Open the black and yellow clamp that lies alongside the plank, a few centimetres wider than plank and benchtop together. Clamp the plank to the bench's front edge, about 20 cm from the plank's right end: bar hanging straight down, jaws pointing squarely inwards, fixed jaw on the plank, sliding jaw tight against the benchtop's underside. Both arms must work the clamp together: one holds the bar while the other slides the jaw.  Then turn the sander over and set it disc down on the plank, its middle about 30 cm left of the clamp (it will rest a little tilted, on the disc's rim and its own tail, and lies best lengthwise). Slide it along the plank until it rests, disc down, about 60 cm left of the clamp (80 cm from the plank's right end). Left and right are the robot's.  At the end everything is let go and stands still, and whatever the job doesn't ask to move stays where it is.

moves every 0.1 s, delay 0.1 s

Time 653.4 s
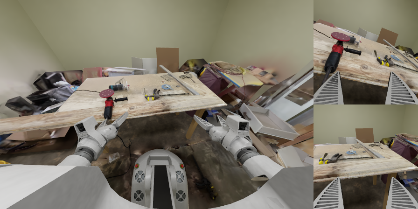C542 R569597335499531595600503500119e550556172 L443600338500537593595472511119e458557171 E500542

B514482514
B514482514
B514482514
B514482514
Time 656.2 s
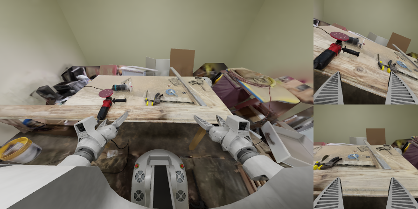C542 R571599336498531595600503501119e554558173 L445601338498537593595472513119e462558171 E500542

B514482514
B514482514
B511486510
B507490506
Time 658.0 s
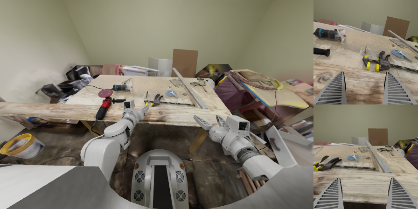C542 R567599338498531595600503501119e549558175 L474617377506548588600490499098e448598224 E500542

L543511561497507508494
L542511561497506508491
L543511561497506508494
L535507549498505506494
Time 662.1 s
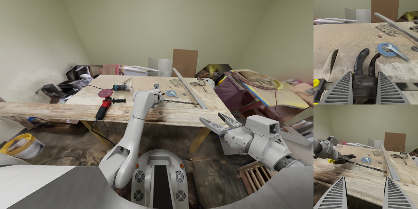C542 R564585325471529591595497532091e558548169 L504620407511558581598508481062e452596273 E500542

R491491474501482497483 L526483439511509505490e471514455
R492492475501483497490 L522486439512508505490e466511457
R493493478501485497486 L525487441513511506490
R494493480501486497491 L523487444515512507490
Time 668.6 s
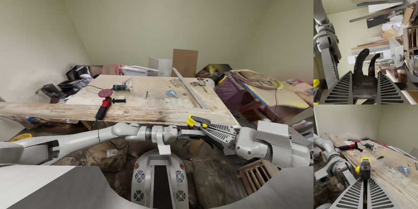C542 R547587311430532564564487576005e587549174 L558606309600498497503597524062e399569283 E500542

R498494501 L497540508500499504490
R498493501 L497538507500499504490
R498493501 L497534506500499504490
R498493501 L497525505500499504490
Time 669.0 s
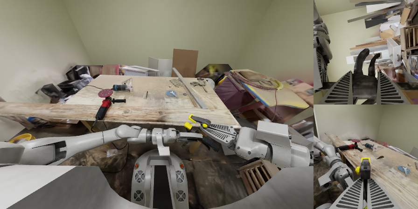C542 R547587311430532564564487576005e587549174 L558614311600498497503597524062e402571284 E500542

R498493501 L497519504500499504490
R499497501 L498510502500500502490
R500500501501500500494 L498504501
Re503497499 L498504502
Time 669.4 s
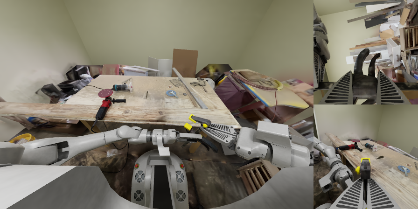C542 R547587311430532564564487576005e588549174 L558616311600499497502597524062e402572284 E500542

L498504502
L499504501
L499504501
L499504501
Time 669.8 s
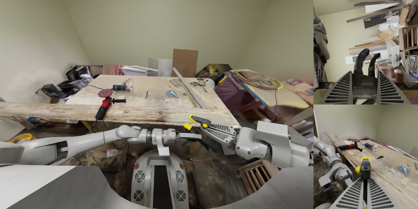C542 R547587311430532564564487576005e588548174 L558616311600499497501597524062e402572284 E500542

L499504501
L499504501
L499504501
L499504501500500500514
L499504501500500500505
L499505501500499501504
L500503500
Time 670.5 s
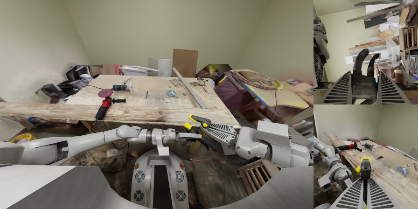C542 R547587311430532564564486576005e588548174 L558616311600499497502597524066e402572284 E500542

L500503500
L500502500
L496502501501500500520
L493502501501500500520
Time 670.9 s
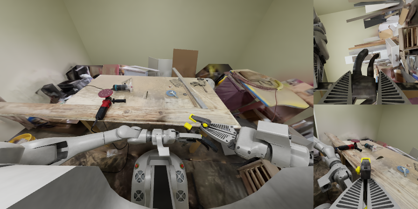C542 R547587311430532564564486576005e588548173 L558616311600500497501597524074e401571283 E500542

R500502499500501500494 L472502502500499500511
R502503500 L453502502
R516516504498509501494 L476515497498489501500
R529529508497516501494 L508526493496480502500
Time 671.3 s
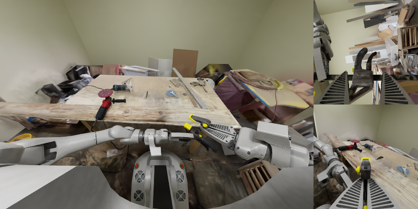C542 R548589312433531567567488573005e585548172 L547619313600501504499597524084e397570278 E500542

R536534509496520501494 L527528486495477501500
R537533509496520501494 L532527486495477501500
R538536509496520501494 L536526487495478501500
R539538509496521501494 L537527488495478501500
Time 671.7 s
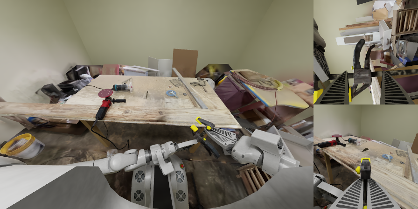C542 R562602316452534581585493553005e574549170 L558632310594505535488598517084e403582263 E500542

R541538510496522501494 L538531495495485501500e546539465
R543539511495523502494 L539533499495492501500e546530481
R543540511495523502494 L538535506496499503500
R542540511496523501494 L538535509496504503500
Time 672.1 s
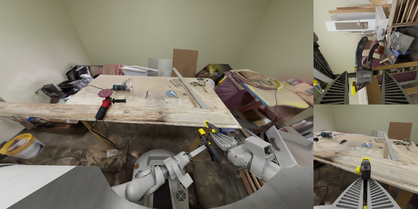C542 R578618321479539590597499523005e564554171 L573646309588511546483598508084e419595256 E500542

R541539515496522501494 L537533518497506503500
R540537519496522501494 L537532522497506502500
R526523535498514500494 L528519538499503501500
R513510548500505500494 L519508551
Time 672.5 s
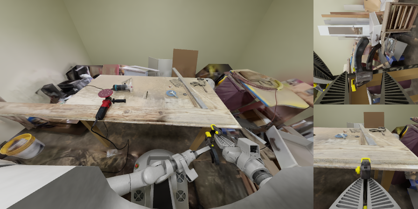C542 R593633329503544590600502495005e558566178 L586660317591517539479598505084e433597266 E500542

R505501545 L512501548
R503499536 L509500537
R501499519 L505498519
R501498508 L502497508
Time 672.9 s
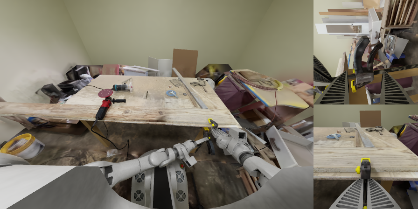C542 R593634342504543590600501495005e561578187 L589661332590517539479598506084e441596274 E500542

R501500502 L500498502
L500499502
L500499502
L500498502
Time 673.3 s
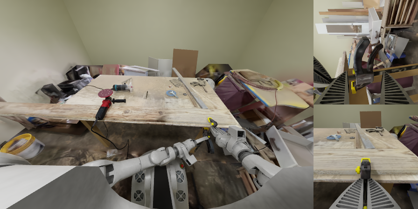C542 R593634343504543590600501495005e561578188 L589661332590517539479598506084e442596275 E500542

hold
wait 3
R500502502 L505503506
R500505505501500499494 L509507511
R499507507 L516510516
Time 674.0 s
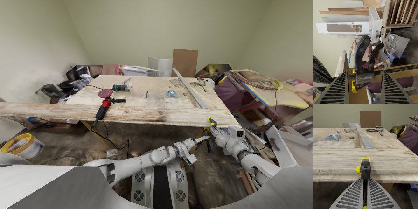C542 R593635343504543590600501495005e561579189 L590662334590516539480598506084e445595277 E500542

R499505508502501499494 L521510517
R500502506 L520506512500501500495
R501499502 L517503507500501500495
L512501504500501500495
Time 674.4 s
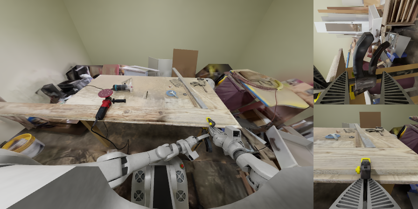C542 R593637345505542591600500495005e561580190 L597665340591516539480598506080e456593281 E500542

L508501502
L504501500
L501501499
L500501499500500500460
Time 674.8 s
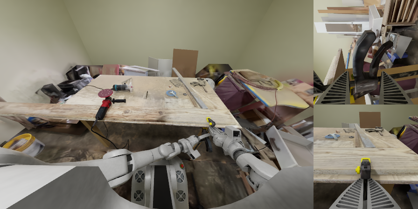C542 R593637345505542591600500494005e560580190 L599665341591516539480598506078e460591283 E500542

L500501499500500500460
L501500498500500500460
L500500499500500500460
L500500499500500500460
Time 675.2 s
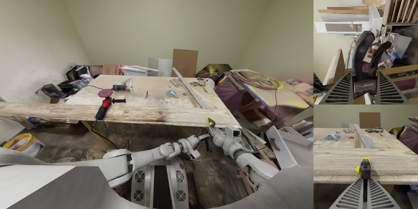C542 R593637346505542591600500494005e560580190 L599666341591516539480598506059e459592283 E500542

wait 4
R499504499500499501494 L499499500500500501490
R499508498499499502494 L498497500500499502490
R499509497 L499493501
R499510497498500501494 L502489502501499498490
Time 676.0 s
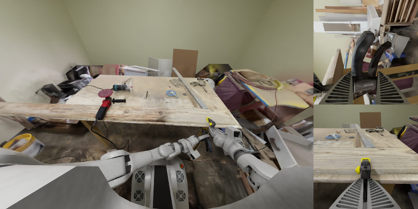C542 R593637345504541591600501495005e561580190 L598666340590519540477597505059e457592282 E500542

R500512495 L503484503
R500514494497500501494 L504479503501500497490
R500515494497500501494 L505474503501500497490
R500515493496500501494 L504472503501500497490
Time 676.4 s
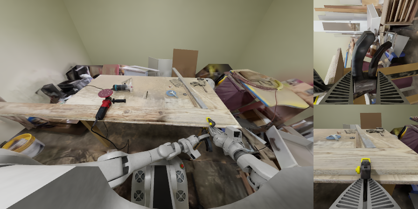C542 R593637346503541591600501496005e561580190 L598663340590519540477597505059e453593281 E500542

R500516493496501501494 L504472503501500497490
R500516493496501501494 L504473503501500497490
R500517492496501501494 L504474503501500497490
R500517492496501501494 L504475504502500496490
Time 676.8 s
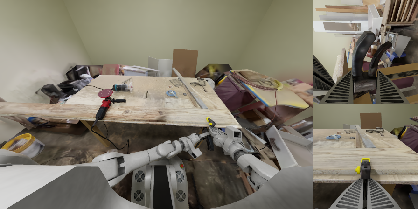C542 R593637346503541591600501496005e561580190 L598658340590519540477597504059e450594281 E500542

R500518492496501501494 L505477504502500496490
R500518492496501501494 L505478505502500496490
R500518492496500501494 L505481505501500497490
R500518492496500501494 L505482504501500497490
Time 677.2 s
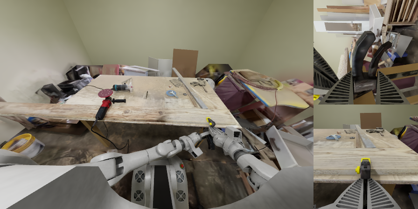C542 R593637346503541591600501496005e561581190 L598656340590519539477597505059e449594280 E500542

R500518492495501501494 L505482505502500496490
R500518492495501501494 L505482505502500496490
R500508496497500501494 L502492501501500498490
R499499501499500501494 L499502498500500500490
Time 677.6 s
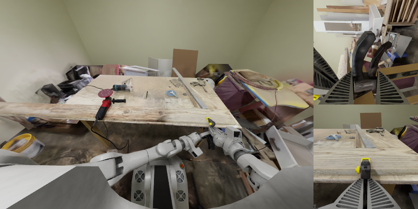C542 R593637346503541591600502496005e561581190 L598656341590519539477597505059e448594280 E500542

hold
hold
hold
hold
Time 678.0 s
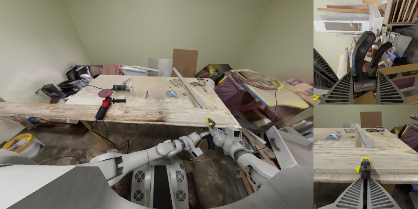C542 R593637345503542591600502496005e561581190 L598656340590519540477597504059e449594280 E500542

R500501500500500500514 L501499499501500500514
R500501500500500500506 L501499499501500500505
L500499499500501500505
hold
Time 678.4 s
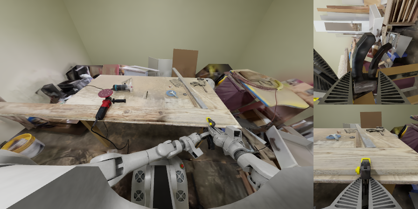C542 R593637346503542591600502496012e561581191 L599656339590519539478597505063e449594280 E500542

L499499503
L500500502
R500498496500500500520 L495499500500500500519
R499495491500500500520 L490499497500500500519
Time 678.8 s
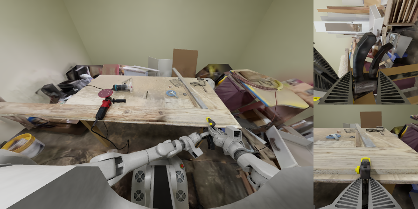C542 R593637345503542591600502496024e561578188 L597655340590518539478597505075e444594278 E500542

R496483475500499502511 L468492489497497497511
R492473461500498503500 L447486482493495495500
R486474473499495505507 L446485484488492492500
R483478490499493508507 L454485490484490489500
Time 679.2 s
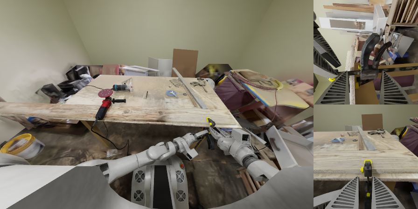C542 R589627336496541591600509500034e561573183 L580647336588514545488599492081e431595269 E500542

R481480501499492508509 L463484493482488487500
R481481505499493508506 L466483494483488487500
R481480509500492508508 L469483493483489487500
R481480510500492508506 L469483495482489487500
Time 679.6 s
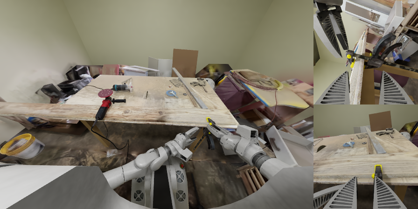C542 R582620337483541590598519509043e566574184 L568640336583510556507596471081e421595257 E500542

R481480511500492508508 L469482496482488487500
R480479511500492508506 L469482496483488487500
R479479512500492509508 L466481498484488486505
R478479513500491510506 L463479500485488486505
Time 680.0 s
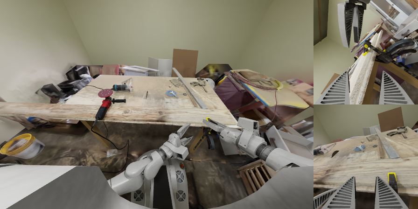C542 R574611341469538587593532519052e574580192 L554631338574509567532583454082e414593245 E500542

R477478514500490510509 L458477504486488485500
R476477515500490511507 L454474507488487484500e486487464
R474477516500489512508 L449471511491486483500e486486466
R474477517500488512506 L447470511492486482500
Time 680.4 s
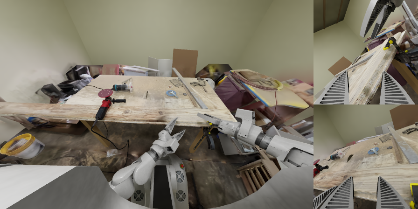C542 R563602346450532581582548532062e583587205 L534620344561505579559564451084e408588233 E500542

R475477517501489512507 L444470517495487483500
R475478517501489512505 L444469519498488485500
R473480515500489513507 L443471521499488486505
R474480515500489512506 L443472522499488486505
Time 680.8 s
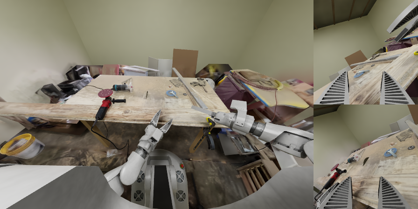C542 R553593353434521572566561543070e591592220 L509606353544496590580547462086e403582226 E500542

R476481515500490511507e518501533 L440477521497488487500e494488481
R478482514500490511505e518498530 L438481520495488489500e494486478
R482485514500491510506 L438489517491489490500
R482484513501492509505 L436494516488490492500
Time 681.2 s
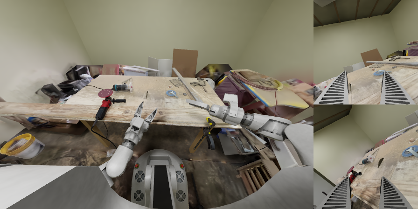C542 R543587358422509561548571551078e596593233 L481597364526496596592530476088e399576219 E500542

R483485511501493508506 L437500514486491494500
R484486510500493508500 L438505512485491494500e490476480
R485488509500493508505e508497521 L437510510483492495505e493478480
R486489508501494507500e507496518 L436513510481493496505
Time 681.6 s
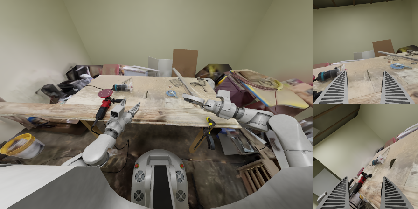C542 R536581361415499553534576555084e597593243 L451598371513514598597518485090e393567214 E500542

R489490509501495506505 L437515509480494497500
R488490508500495506500 L438515509481494497500
R488489508500495506505 L437514511481493498500e493499513
R487490507500494506500 L434513513481493498500e490502526
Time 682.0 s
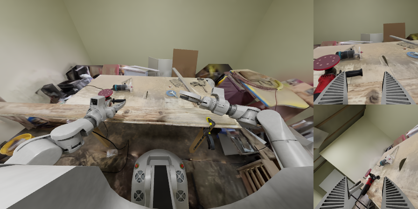C542 R531578365412492547523579557089e598593251 L423605374504541591599510491091e389560215 E500542

R487490507500494507500 L432510515481493498500
R488491508501495506500 L430509516482493498500
R491493507501496504500 L443504515486494499500
R494494506500497504500 L456501512490495499500
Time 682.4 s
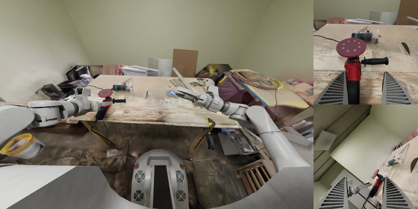C542 R526574367410484540512580559091e596593258 L397611378498563577600505499091e384558226 E500542

R497498503 L478498507495498500500
R498500500 L492498503
R498501499
R498501499
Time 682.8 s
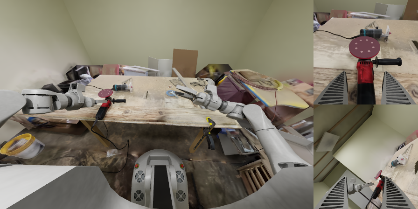C542 R526573368410482539509581559091e596592260 L391611380496566575600505500091e381554233 E500542

R498502499
R498502499
hold
hold
hold
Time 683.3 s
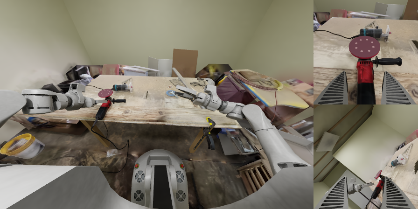C542 R525574368410482539509581558091e596593260 L392611380497567575600505500091e381554234 E500542

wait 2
L500506506
L500513512499500500500
L496516520499499500496
L495517524499499501500
L493516526499499501493e497493526
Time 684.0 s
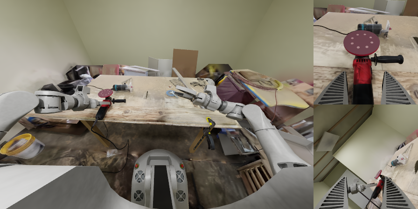C542 R525574368410482539509581558091e596593260 L393621385498570572600503500088e381554240 E500542

L493515527500499501495
L492509523501499501495
L494504518
L495502512501499501500
